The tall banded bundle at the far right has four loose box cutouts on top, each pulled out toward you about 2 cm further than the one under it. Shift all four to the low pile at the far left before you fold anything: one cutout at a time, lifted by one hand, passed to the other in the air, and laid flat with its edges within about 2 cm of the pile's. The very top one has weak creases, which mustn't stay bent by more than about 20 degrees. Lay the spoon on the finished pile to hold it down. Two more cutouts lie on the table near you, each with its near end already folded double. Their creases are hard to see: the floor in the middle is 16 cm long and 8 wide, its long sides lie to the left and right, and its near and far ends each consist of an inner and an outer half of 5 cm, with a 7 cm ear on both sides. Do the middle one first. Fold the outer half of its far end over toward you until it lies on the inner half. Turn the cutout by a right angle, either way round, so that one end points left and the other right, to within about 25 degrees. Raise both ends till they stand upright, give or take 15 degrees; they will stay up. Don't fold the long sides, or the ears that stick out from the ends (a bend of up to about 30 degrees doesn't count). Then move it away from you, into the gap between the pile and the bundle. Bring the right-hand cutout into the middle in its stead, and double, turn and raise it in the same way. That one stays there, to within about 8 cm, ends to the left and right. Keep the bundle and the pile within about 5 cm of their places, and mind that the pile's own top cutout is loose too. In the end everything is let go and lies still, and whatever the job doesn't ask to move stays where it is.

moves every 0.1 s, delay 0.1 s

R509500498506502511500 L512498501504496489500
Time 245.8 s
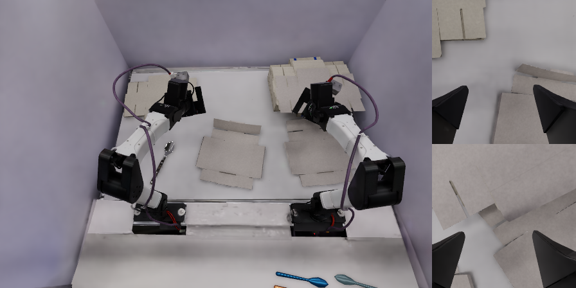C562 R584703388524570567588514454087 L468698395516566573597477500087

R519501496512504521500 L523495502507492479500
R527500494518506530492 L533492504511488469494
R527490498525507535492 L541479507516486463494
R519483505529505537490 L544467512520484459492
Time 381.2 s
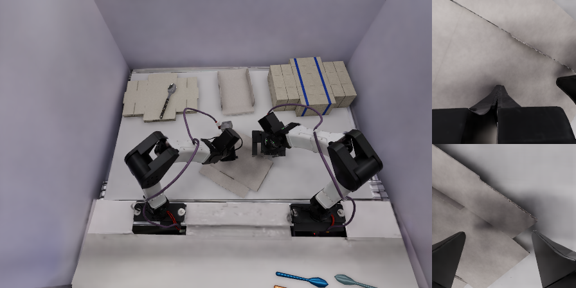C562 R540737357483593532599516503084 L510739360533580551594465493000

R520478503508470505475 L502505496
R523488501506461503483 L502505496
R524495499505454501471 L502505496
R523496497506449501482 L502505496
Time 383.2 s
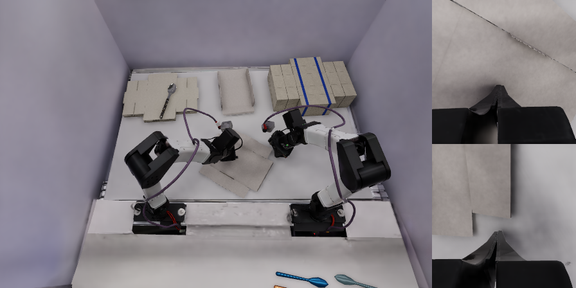C562 R553739357456589514555514582000 L510739360533580551594465494000

R496497494498498503500 L502505496
R497497495499498503500 L502505496
R497497495499499503500 L502505496
R499497496 L502505496
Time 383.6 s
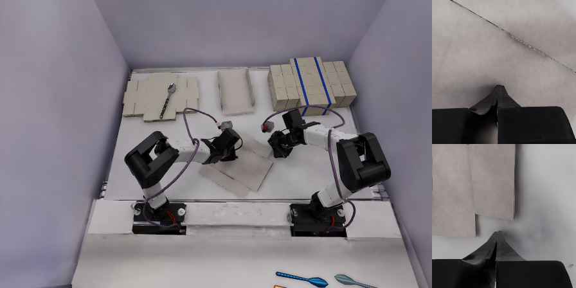C562 R553739356454588513554516583000 L510739360533580551594465494000

R500497497 L502505496
R500497499 L502505496
R500497500 L502505496
L502505496
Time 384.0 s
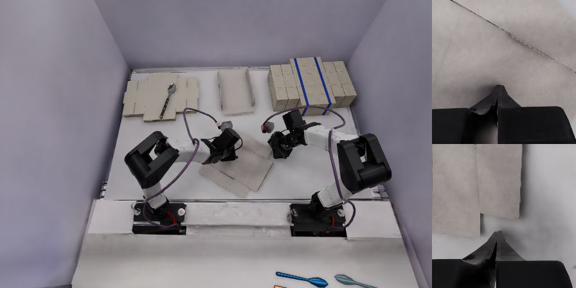C562 R552738355453587513553517583000 L510739360533580551594465494000

L502505496
L502505496
L502505496
L502505496
R498500500 L502505496
R496501500500501499500 L502505496
R491501498500503499500 L502505496
R487501497500505499500 L502505496
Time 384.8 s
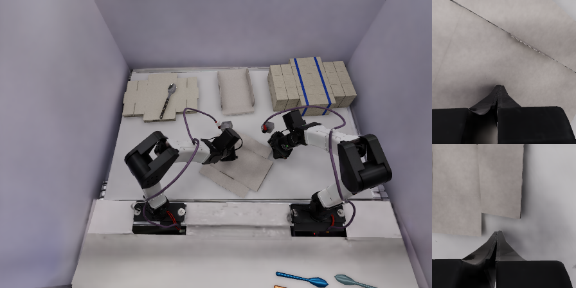C562 R552738354453587512553517583000 L510739360533580551594465494000

R487501493501511499500 L502505496
R490501491501518499500 L502505496
R493500487502524499500 L502505496
R491501478499527501500 L502505496
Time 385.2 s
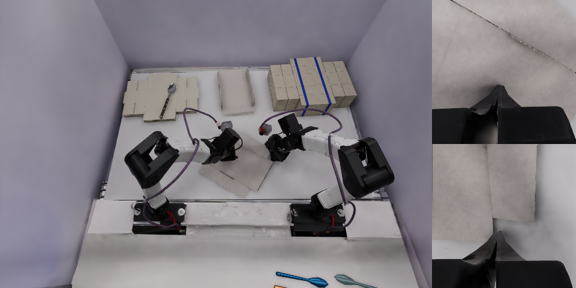C562 R549738352456588518560514579000 L510739360533580551594465494000

R488502469496528503500 L502505496
R485504463494528505500 L501505496
R484503467495527505500 L500506496
R484501472497528505500 L498506495
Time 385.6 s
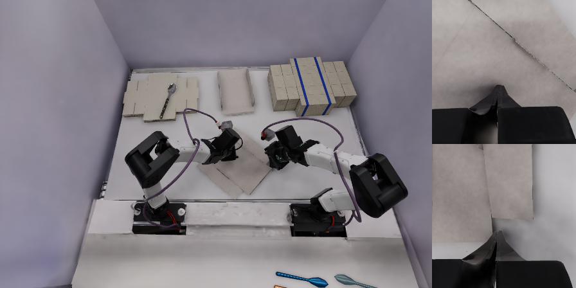C562 R547738344461587529575512564000 L511738360534579551593463494000

R482500475499526505500 L498505495
R480501474499524506500 L497505495498501502500
R477500475500522507500 L497505495498500502500
R475499478501521508500 L496505495498500503500
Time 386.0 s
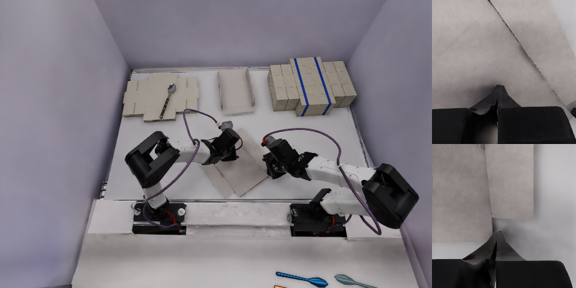C562 R543739336467586538586511549000 L511738360536578551592462493000

R473497480502519508500 L496505496498500503500
R473496484504518508500 L495505496498501503500
R469495484505516509500 L495505496498501503500
R467495484506514509500 L495505496498501503500
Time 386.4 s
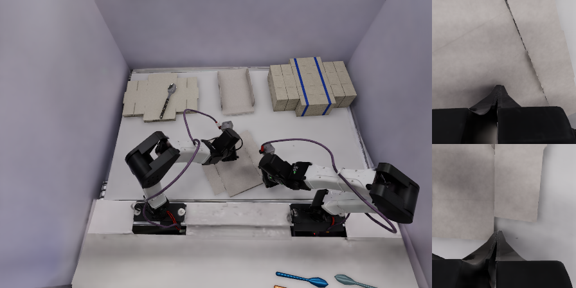C562 R538739329471584546591511539000 L512738360536578551592462494000

R466496486505510509500 L495505496498500503500
R464493488505507510500 L495505496498500503500
R466494488501504510500 L495505496498500503500
R467495488499501510500 L495505496498501503500
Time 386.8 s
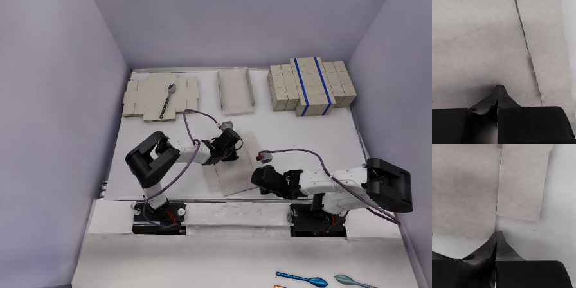C562 R534739325475580555594506534000 L512738360536578551592462494000

R470495490497501511500 L495505496498501503500
R471495491496500511500 L495505496498501503500
R472495491495500511500 L495505496498501503500
R472495491495499511500 L495505496498501503500
